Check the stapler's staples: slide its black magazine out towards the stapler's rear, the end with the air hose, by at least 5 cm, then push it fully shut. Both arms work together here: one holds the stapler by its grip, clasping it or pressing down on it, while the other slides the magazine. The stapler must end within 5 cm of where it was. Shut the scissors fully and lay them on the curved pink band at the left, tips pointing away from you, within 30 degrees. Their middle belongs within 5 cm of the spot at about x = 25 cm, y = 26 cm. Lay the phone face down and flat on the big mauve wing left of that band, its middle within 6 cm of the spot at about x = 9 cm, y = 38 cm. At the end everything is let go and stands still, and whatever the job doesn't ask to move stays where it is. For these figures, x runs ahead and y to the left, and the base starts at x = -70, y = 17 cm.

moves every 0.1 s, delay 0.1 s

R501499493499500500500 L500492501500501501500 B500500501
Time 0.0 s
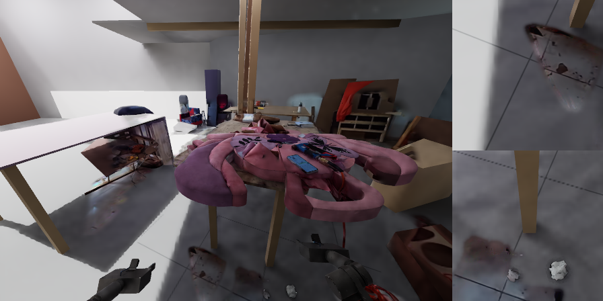C524 R594671365501566575600502497074e599632244 L409688350501568573600498500074e403635230 E500524

R498499485497499500500 L498481503501502503500
R500497468494499499500e521499485 L500464503501504505500
R501495455492498499500e530498479 L501450504501506507500
R504490449490497499500 L501441506501507508500
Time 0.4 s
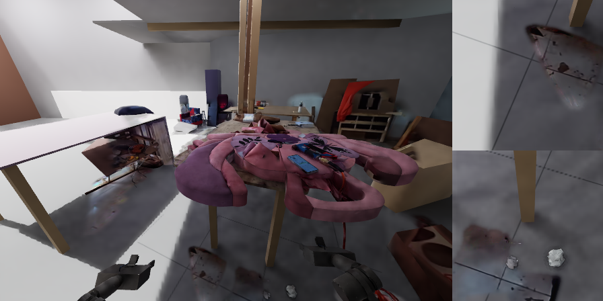C524 R595668354501572570600501497074e604632241 L410675351502568573600503494074e399634233 E500524

R505482448490498499500 L501439505501507509500
R505467462491499499500 L501437505501507509500
R506455476492499500500e530485528 L502437505501507509500
R506446491495499500500e532471535 L502437506501507508500
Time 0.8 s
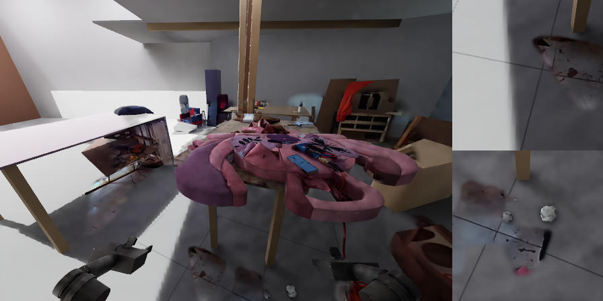C524 R598655337500581559600501498074e612628241 L411650352501568573597516483074e395631244 E500524

R508445497496499499500 L502437507501506509500
R503466500 L500460504501504505500
R503465500498499500500 L504459503502505505500e565482510
R504452498496499500500e513460528 L507447503501508509500e633468520
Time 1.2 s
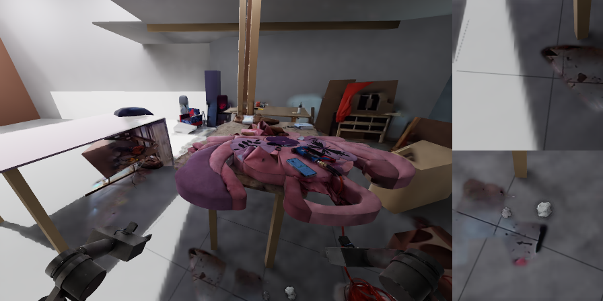C524 R601646336501584554600499499074e620623253 L412640354500568573593527474074e403629255 E500524

R505444501496500500500e514454532 L521439503501509510500e603456525
R506449500496500500500 L530442501499512514500e545462533
R503463500 L539450504500513516500e502479535
R501478501499499500500 L542460505501514519500
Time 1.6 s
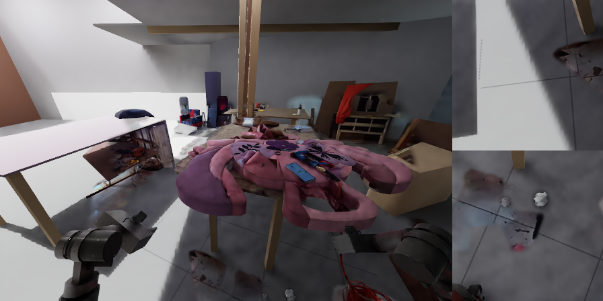C524 R604632337501586551600500498074e623617263 L425623356500567574580544460074e431624264 E500524

R498490500 L549470505501515520500
R497497500 L553477505501515519500e498485526
R498501499e506497499 L556485504501514519500e494484526
R498500500e507497499 L555489504501514520500
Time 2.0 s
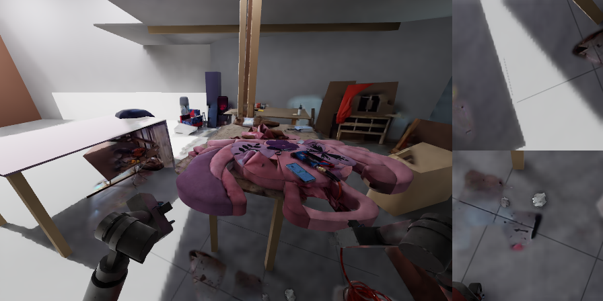C524 R604629336501586550600500499074e623614267 L445615357498567574557562446074e431618274 E500524

L556490504501515519500
R497501500 L557490505501515518500e512473524
L555490505501513518500e512469525
L551489504501513518500
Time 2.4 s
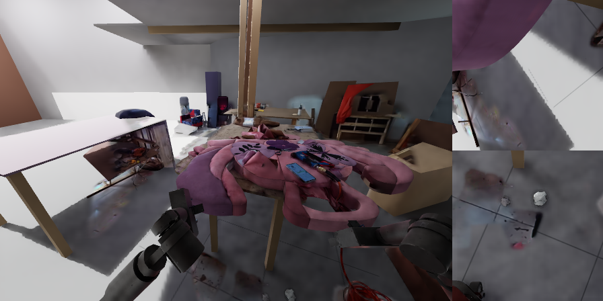C524 R604629336501587550600500499074e624614267 L470612359495566575525574437074e435610282 E500524

L537491503501509512500
L523493502501505507500
L509495502500503503500
L501496501
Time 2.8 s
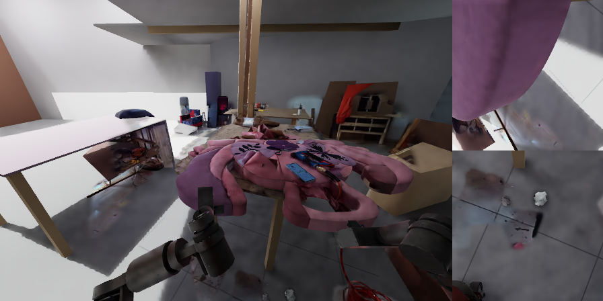C524 R603630336501587550600500499074e624614266 L484611359494565576505576435074e440600288 E500524

L499497501
L499497501
L499497501
L499498501
L499498501
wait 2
R500492500e500493500 L500492500e500493500
R500485500e500486500 L500485500e500486500
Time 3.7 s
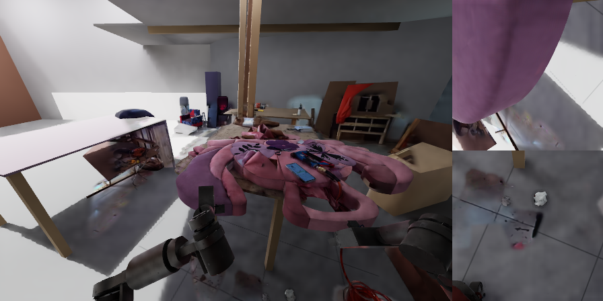C524 R603629336500587550600500499074e624612267 L484609360494565576505576435074e440598289 E500524

R501482500e499482497 L500483500e500482498
R501483500e497480491 L500483500e500481494
R500482500e497478491 L500482500e500479494
R500482500e497479493 L500482500e500480495
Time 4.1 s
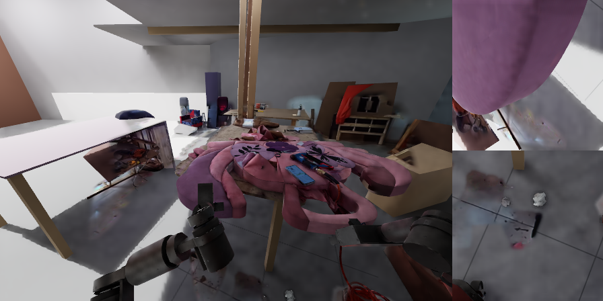C524 R603628336501587550600500499074e625613268 L483608359494565576505576435074e440598289 E500524

R500482500e498480496 L500481500e500480497
R500482500e497480493 L500482500e499481495
R500481500e497479493 L500482500e500480495
R500483500e498481495 L500483500e500482496
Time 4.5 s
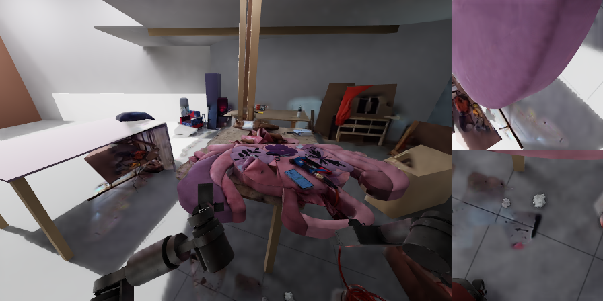C524 R603627336500587550600500499074e625613268 L483607360494565576504576435074e440598289 E500524

R500491500e497488492 L500490501e500489495
R500496500e497493492 L500496500e500494495
Re497497494 Le500498495
Re497497493 Le500498495
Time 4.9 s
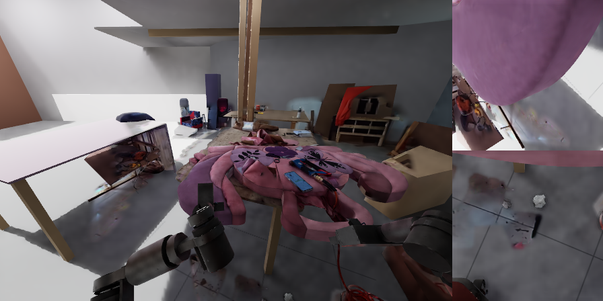C524 R603627336501587550600500499074e625612268 L483608360494565576505576435074e440597290 E500524

Re498497493 Le500498496
Re498497493
Re497497493
Re497497493
Re497497493
B505498495
B509496489
B513493484
B516492482
B517491480
B517492480
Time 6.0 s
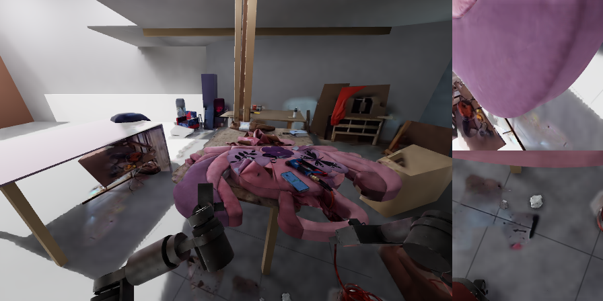C524 R603627336501587550600500499074e625612268 L483608360494565576505576435074e440597289 E500524

B517492480
B517492480
B517492480
B517492480
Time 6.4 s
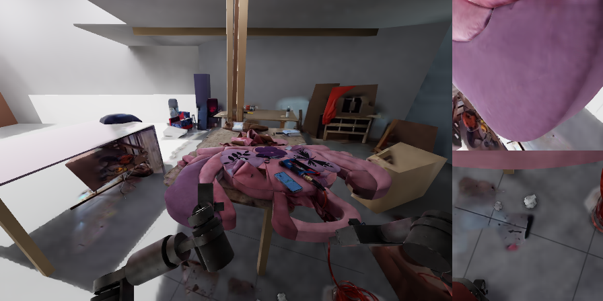C524 R603627336501587550600500499074e625612268 L483608360494565576505576435074e440597289 E500524

B517492480
B517492480
B517492480
B517492480
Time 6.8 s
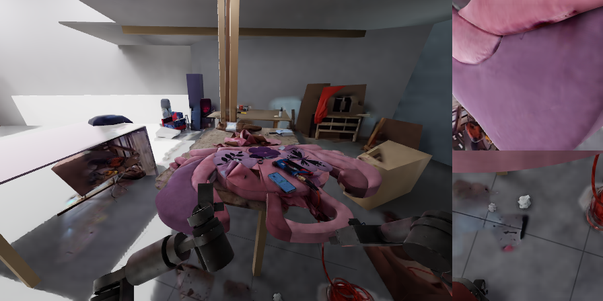C524 R603627336501587550600500499074e625612268 L483608360494565576505576435074e440597289 E500524

B517492480
B517492481
B517492481
B517492481
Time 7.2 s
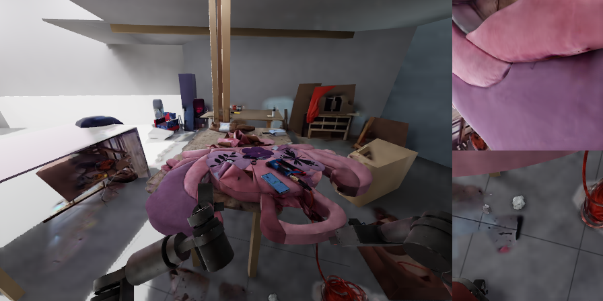C524 R603627336501587550600500499074e625612268 L483608360494565576505576435074e440597289 E500524

B517492480
B517492480
B517492480
B517492480
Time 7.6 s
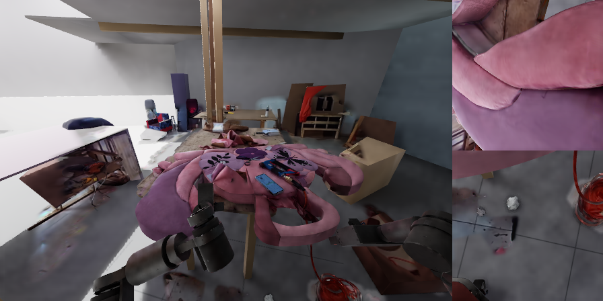C524 R603627336501587550600500499074e625612268 L483608360494565576505576435074e440597289 E500524

B517492480
B517492480
B517492480
B517492480
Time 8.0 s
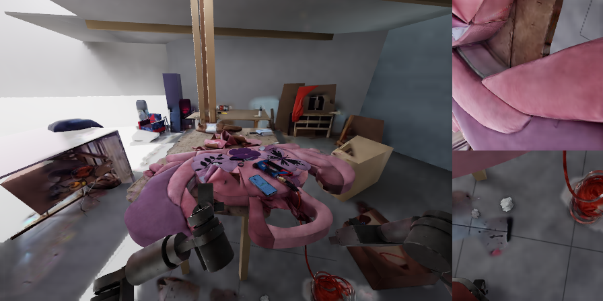C524 R603627336501587550600500499074e625612268 L483608360494565576505576435074e440597289 E500524

B517492480
B517492481
B517492480
B517492480
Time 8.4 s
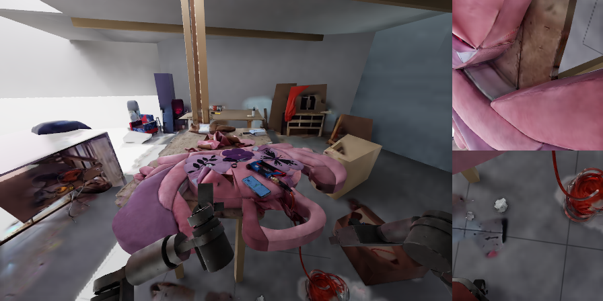C524 R603627336501587550600500499074e625612268 L483608360494565576505576435074e440597289 E500524

B517492480
B517492480
B517492481
B517492481
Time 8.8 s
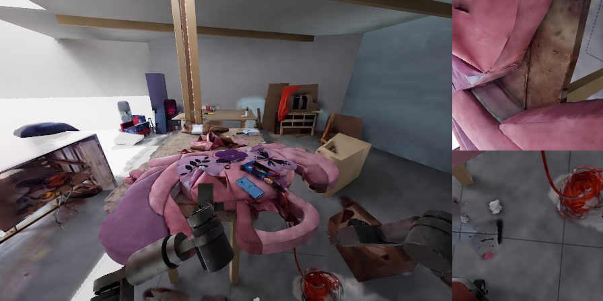C524 R603627336501587550600500499074e625612268 L483608360494565576505576435074e440597289 E500524

B517492480
B517493480
B517493480
B517493480
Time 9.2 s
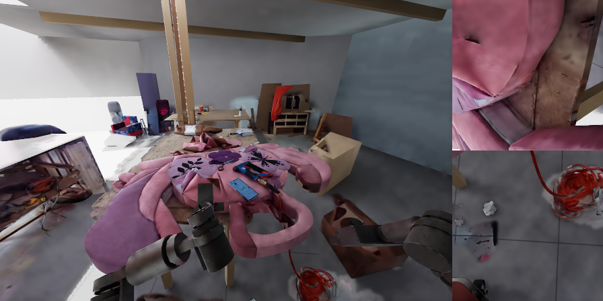C524 R603627336501587550600500499074e625612268 L483608360494565576505576435074e440597289 E500524

B517492480
B517492481
B517492481
B517492480
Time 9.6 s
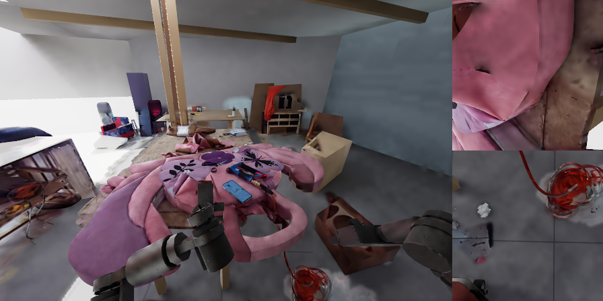C524 R603627336501587550600500499074e625612268 L483608360494565576505576435074e440597289 E500524

B517492480
B517492480
B518493480
B518493480
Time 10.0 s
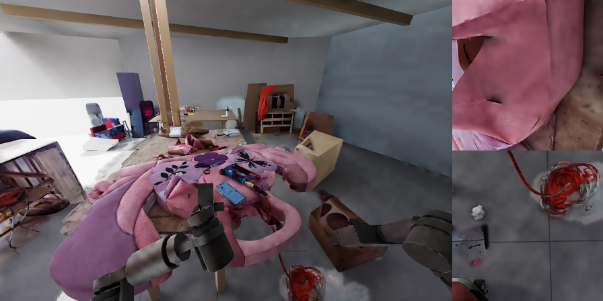C524 R603627336501587550600500499074e625612268 L483608360494565576505576435074e440597289 E500524

B517493480
B517492480
B517492480
B517492480
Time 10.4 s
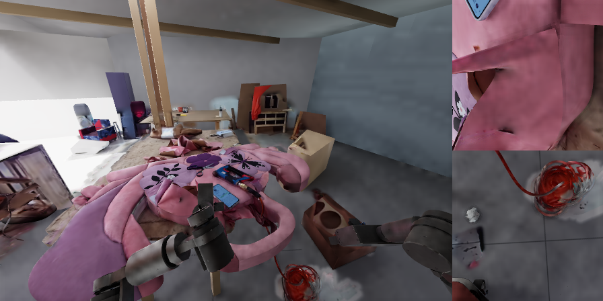C524 R603627336501587550600500499074e625612268 L483608360494565576505576435074e440597289 E500524

B517492480
B517493481
B517493481
B517493480
